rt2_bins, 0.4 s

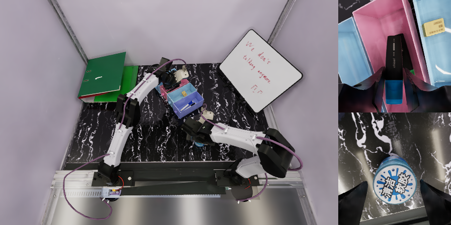R 192 -141 65, 53 -14 -84, -25 -97 1, 83. L 541 7 72, 41 -47 -78, -91 -28 -31, 27. Camera -193 -18 955, 52 4 -85, 0 -100 -4

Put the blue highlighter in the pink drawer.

0 128 128 122 128 128 128 13 128 128 126 128 128 127 127
